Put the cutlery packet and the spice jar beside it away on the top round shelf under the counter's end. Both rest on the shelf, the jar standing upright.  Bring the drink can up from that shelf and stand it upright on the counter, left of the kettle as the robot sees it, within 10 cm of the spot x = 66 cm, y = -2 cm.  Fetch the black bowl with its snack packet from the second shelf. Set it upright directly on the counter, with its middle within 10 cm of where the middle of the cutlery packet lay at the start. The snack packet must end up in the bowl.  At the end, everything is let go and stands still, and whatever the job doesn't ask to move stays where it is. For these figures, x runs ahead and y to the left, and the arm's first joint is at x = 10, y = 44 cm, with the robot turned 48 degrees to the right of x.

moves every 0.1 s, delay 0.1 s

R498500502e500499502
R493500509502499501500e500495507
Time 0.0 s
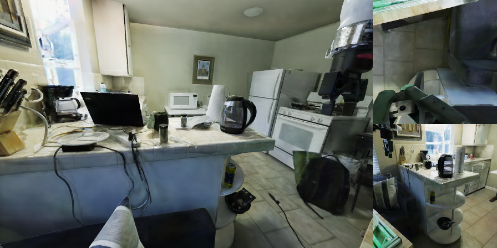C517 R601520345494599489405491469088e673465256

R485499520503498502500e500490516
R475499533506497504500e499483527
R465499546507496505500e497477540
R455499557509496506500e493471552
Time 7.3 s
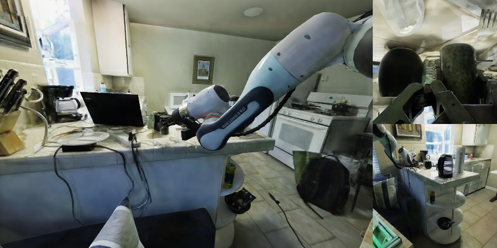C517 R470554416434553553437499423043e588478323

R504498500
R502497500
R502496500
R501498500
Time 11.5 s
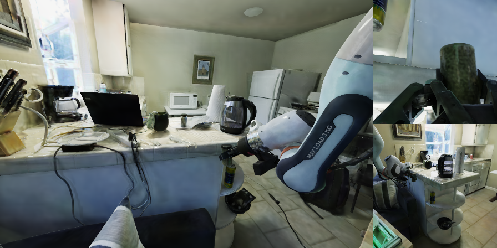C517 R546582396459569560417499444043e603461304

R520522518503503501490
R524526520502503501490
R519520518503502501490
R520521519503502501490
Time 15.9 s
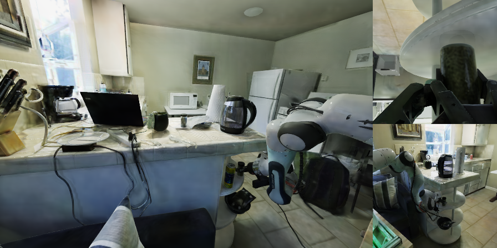C517 R594640463471558576406499465043e599529365

R500510516505501500490
R500510516505501500490
R500510516505501500490e516516510
R501510515505501501490e517516511
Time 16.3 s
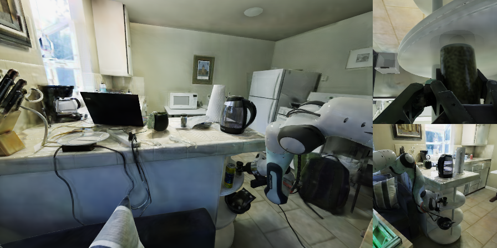C517 R592641466471557577406499465043e600532366

R503508513505501501490
R505506511504501500490
R506505508504501500490
R505505506503501500490
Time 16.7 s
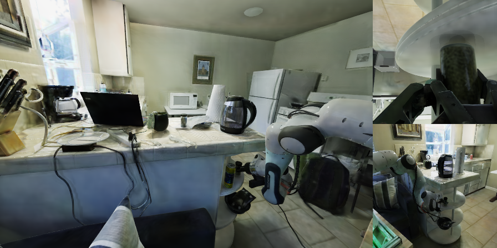C517 R592642468470556578406499465043e602533367

R505505505503501500490
R505505505503501500490
R505505504503500499490
R503503503
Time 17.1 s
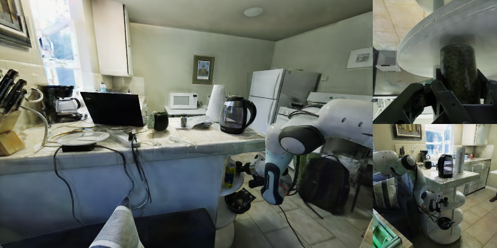C517 R593643469471555579406499466043e603534368

R501501502
hold
R499499499
R499499498
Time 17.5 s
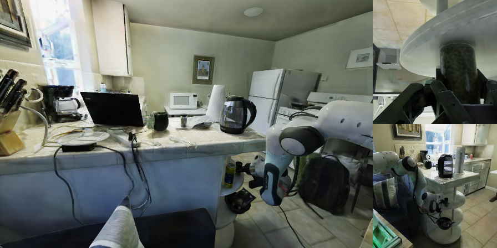C517 R593644470471554579406500466043e605535368

R499499497
R499499498
R499499498
hold
hold
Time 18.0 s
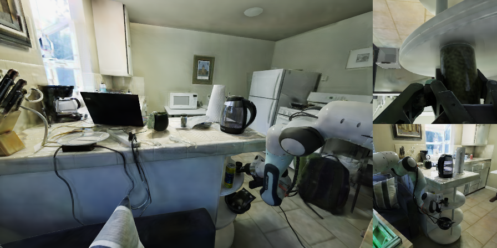C517 R593644470471553579406500465043e605535368

hold
R500499499500500500522
R500499499500500500522
R500499499500500500522
R501500499500500500515
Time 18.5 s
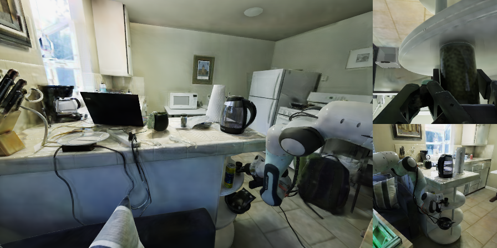C517 R593643470470553580406500465060e605536368

R501501499499501500505
R501501499
R501501499
R501501499
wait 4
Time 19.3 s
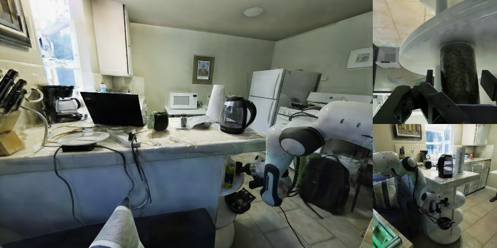C517 R593643470471553580406500465065e604535368

R505498486496499499500
R510496472493497497500
R511495469492497497500
R509491460491494497500
R507489455491492497500
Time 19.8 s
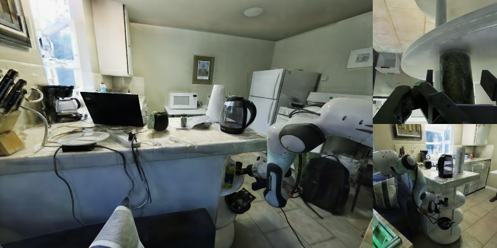C517 R595644464471558576407501464065e604532368

R506489458492492497500
R501490455493490497507
R495492453494488498507e503473500
R491493452495486498505e505476500
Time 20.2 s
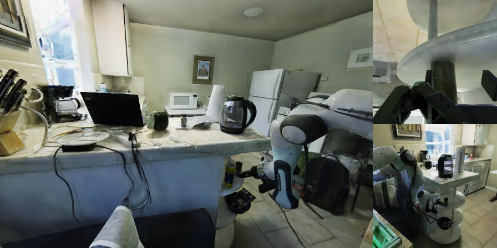C517 R595643451467565569410500456072e603524367

R488494451496485497500
R485494451497483498500
R483494452497483498500e525474511
R487493463498486499500
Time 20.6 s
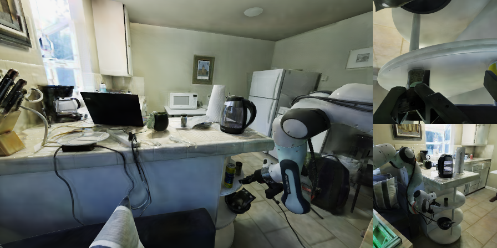C517 R592644438461568561416501445072e603520367

R491491471499488500506
R493490477500489500506
R494491479500490500505
R495492482500491500500
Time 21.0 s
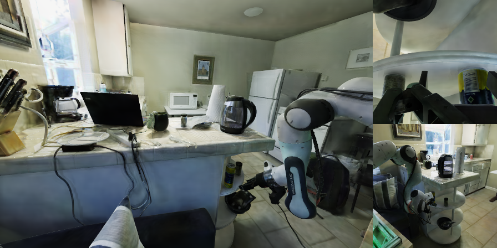C517 R588644428455571555423500437078e608515369

R496492486500492501500
R496492489501493501500e524490510
R497493491501494501500e527490511
R498493492501494501500
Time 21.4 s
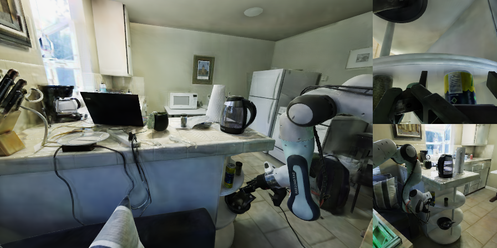C517 R586644423453571552427500432078e610513370

R500494493500495501500
R500494494500495500500
R500494496500496500500e524492509
R500495499500496500500e524493508
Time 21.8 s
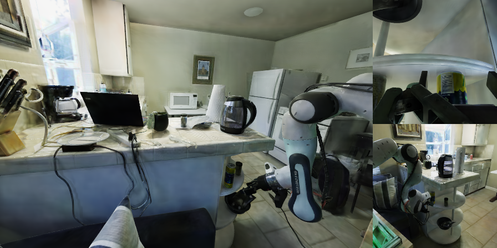C517 R585643420451571550429500430078e614512372

R502495501
R505496504
R504497504
R503498503
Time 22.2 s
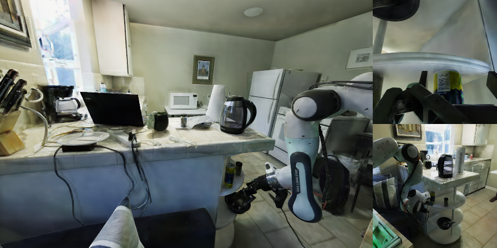C517 R584643419450571549430500429078e617511373

R503498503
R502498503
R501499501
hold
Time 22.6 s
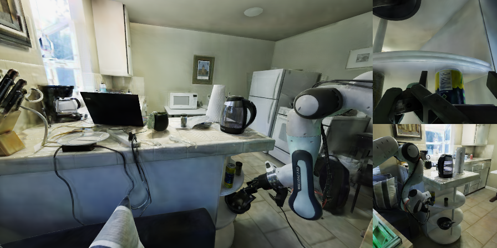C517 R585642420449571548431500428078e619510373

hold
R499501499
hold
hold
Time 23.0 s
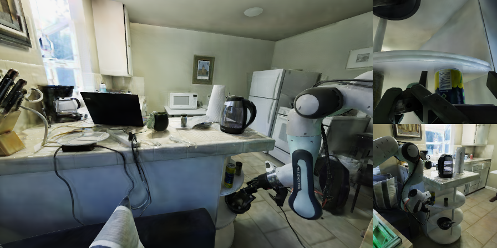C517 R585642420449571548431500427078e620510374

hold
R489502511503501503500
R479503521505501505500
R479503521505501505500
R475506528506501506500e508524508
R473509531507502507500e510529510
R472510534507502507500
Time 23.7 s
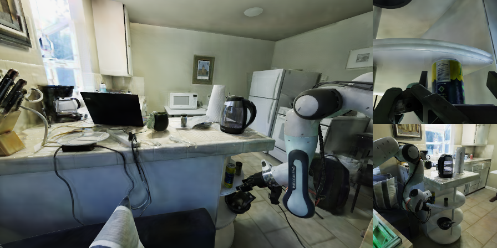C517 R577640425445567550432499426078e620513374

R474510535507502506500
R482511527505502505500
R484510524505502504500e510527507
R485510521504502504500e512526507
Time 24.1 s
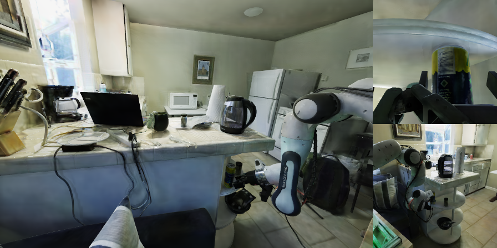C517 R571641431442562553432500426078e622517376

R487509520504503504500
R491509518504503503500
R495509513503503502500
R497510509502502501500e505516503
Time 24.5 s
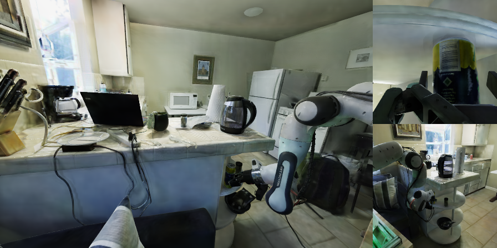C517 R567641436441559555432500426078e625520377

R498509506e505514503
R500508506
R501508505501503501500
R501508505
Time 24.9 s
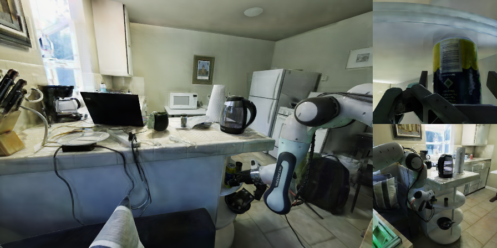C517 R567642436440559555432500426078e626521378

R500507503501502501460
R499505502501501501460
R500502502501501501460
R500499502501501501460
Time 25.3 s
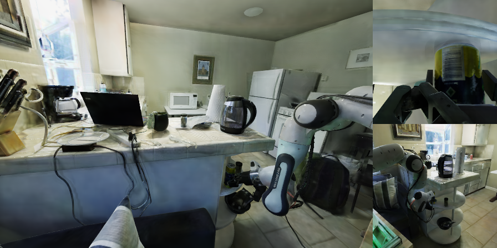C517 R567644437441558556431500428059e626524378

R501498501501500500460
R501498500501500500460
R501498500501500500460
R501498500
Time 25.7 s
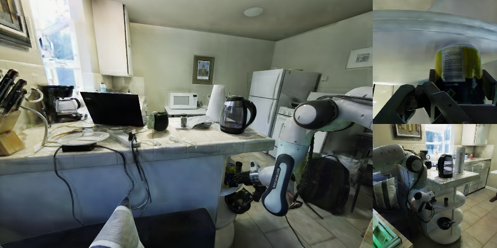C517 R567644437441558556431500428059e626524378

R501498500
R501498500
R500498500
R502490497
R503483494
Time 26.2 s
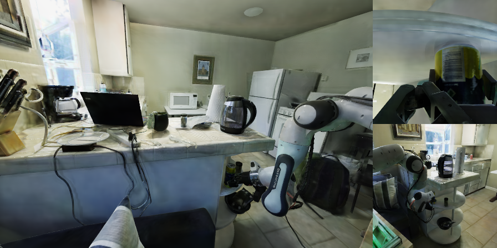C517 R567644437441558557431500428059e626524378

R503483493
R502484493e505483500
R501485495e505484500
R500486497
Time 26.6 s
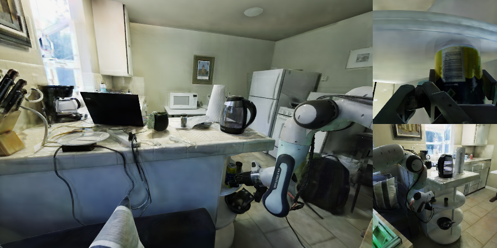C517 R568643436442558557431501428059e626524378

R500486497
R499487497
R499488497
R499491498
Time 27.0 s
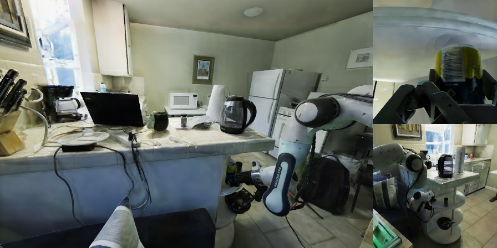C517 R568641436441557557431501428059e627522378

R500496498
hold
R500503500
R500504501
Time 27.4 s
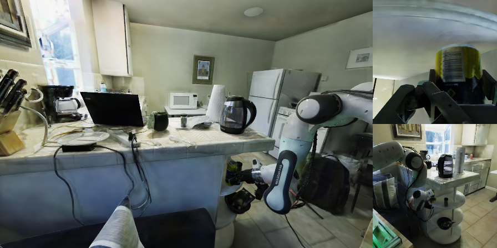C517 R568639435441558557431501428059e627519378

R499503501
R499503501
R499503501
R499503501
R499503501
R499503502
R499502502
R499501502
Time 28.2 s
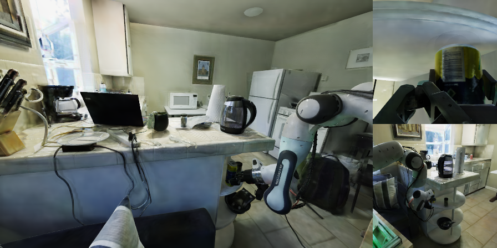C517 R568639435442558557431500428059e627519378

R499501502
R499501501
hold
hold
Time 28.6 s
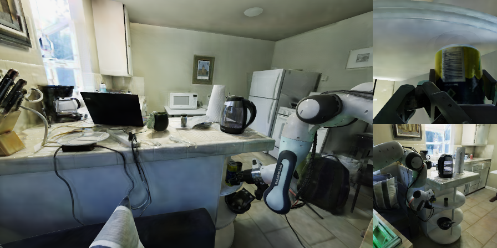C517 R568640436442558557431501428059e627520378

hold
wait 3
R508498487496502497490
R517497475492505493490
R522496468490507491490
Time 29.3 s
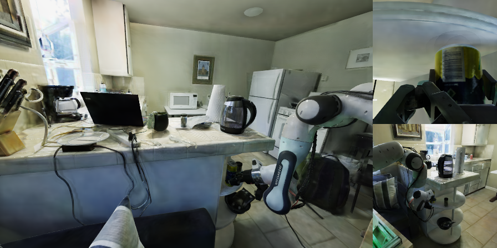C517 R569641435443559557430500429059e627518377

R519483455488508489490
R513471446488508488490
R502455439490507490490e473422466
R494444434491507491490e470417457
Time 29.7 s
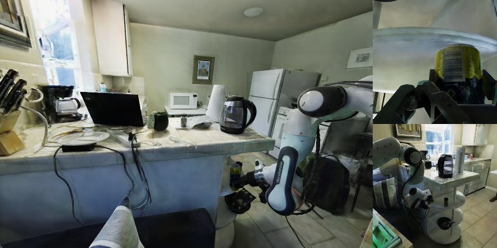C517 R572638424452568555424499435059e622508373

R489436436493506493490
R488433440495505494490
R487429449498504495490
R487427458499504497490
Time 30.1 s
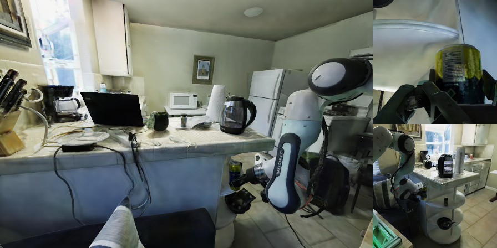C517 R564622408456572554421499439059e615490362

R484424468501503499490
R481422476503503501490e499432429
R479420484504503502490e505437428
R477419487505503504490
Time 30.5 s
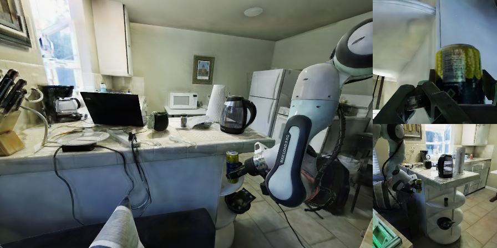C517 R556605402456570556421501438059e612476349

R476418491504502505490
R476418494504501505490
R477419499504500505490
R477419502504499505490
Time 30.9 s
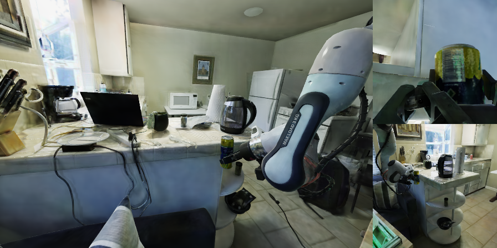C517 R545583400453565560422501437059e615463334

R479426510504499504490
R479433518504499503490
R483449530503499503490
R487463539502499502490
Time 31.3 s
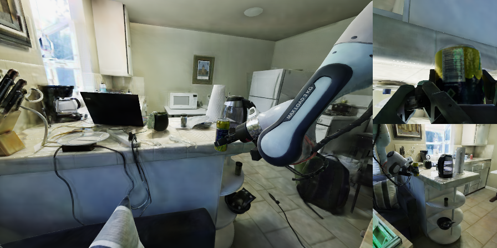C517 R537564403448560561424500435059e622456323

R493477538
R499488545
R500495548
R498500553
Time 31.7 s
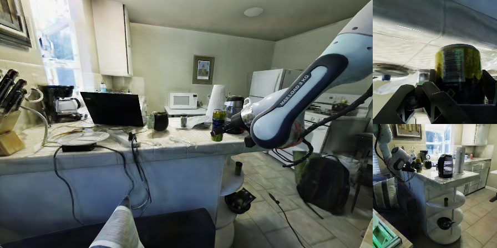C517 R535557414447558561425501434059e624455324

R498502543
R496505541
R494506536499502502490
R493506534499502503490
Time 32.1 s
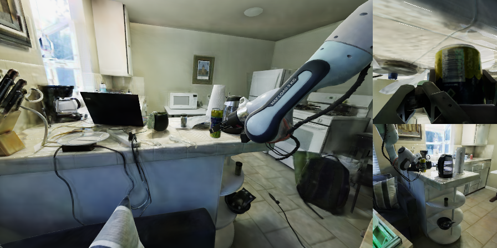C517 R535558424447558562425502434059e623458330

R494505532499502503490
R495503525499502503490
R495504519499502502490e491508509
R494505514498502502490e491507507
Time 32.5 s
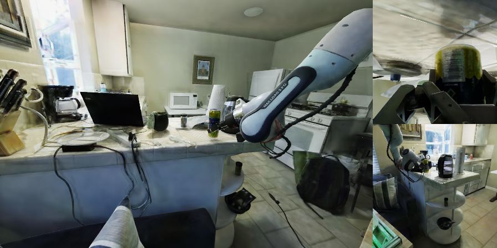C517 R534560432447558562425503434059e622461336

R494506511498502502490
R493506509498502503490
R493505508499502503490
R493505509499502503490
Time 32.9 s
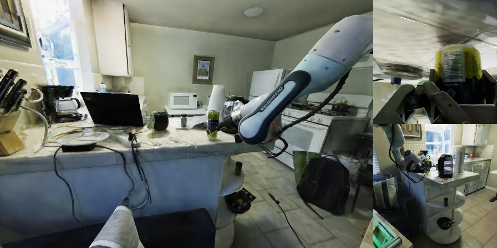C517 R533563434447558561425502434059e620463338

R494504509499502502490
R494502508500502503490
R495499507500502503490
R497498505500502502490
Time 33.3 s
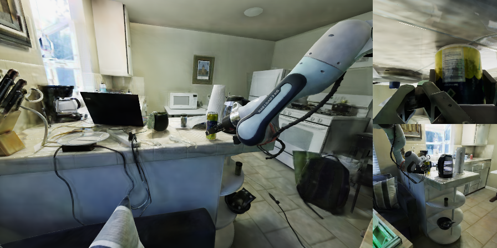C517 R532565435447559561425502433059e619464340

R498498504500502502490
R498498504500502502490
R498498504500502502490
R498498503500502502490
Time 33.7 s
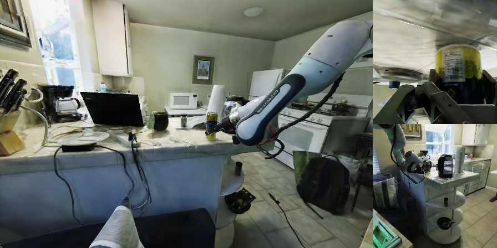C517 R532565436447558561425502434059e619465340

R498498502
R499498501
hold
hold
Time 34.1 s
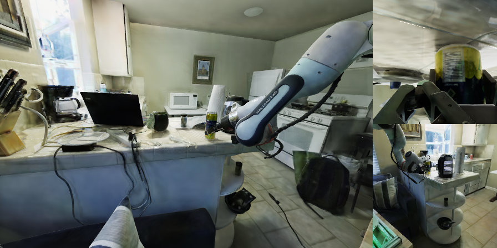C517 R531565436447558562424500435059e618465340

hold
hold
hold
hold
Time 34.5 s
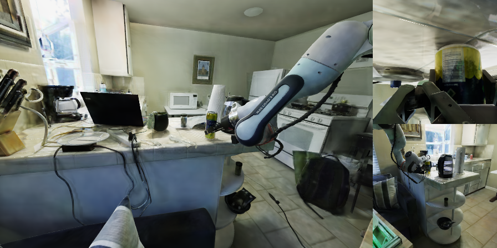C517 R531565436447558562424500435059e618465340

hold
R500501499500500500529
R500501499500500500529
R500501499500500500529
R501503498499500499521
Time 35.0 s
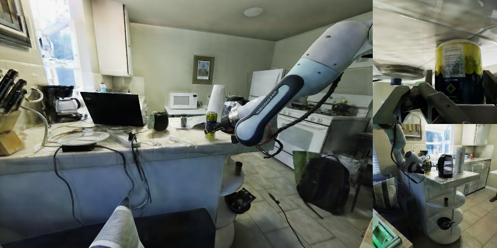C517 R531564437447556563424500435071e618465340

R501505497498500499511
R501505497
R502505497
R502505498
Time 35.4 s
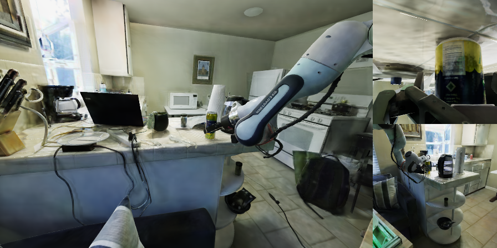C517 R531564437447556563424500435088e618465340

R502505498
R501505498
R501503498
R501501499
hold
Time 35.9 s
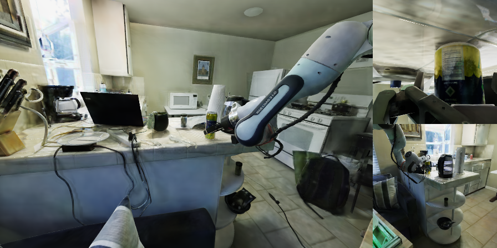C517 R531565436447558562424500435088e618465340

R510498488
R520495477
R524493472
R524486465
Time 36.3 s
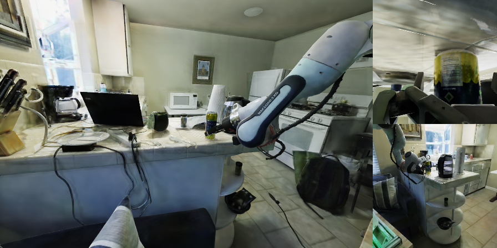C517 R533566434448559561424500435088e618464339

R522482460
R504480461503498502500
R487479463504498503500
R484481474504499503500
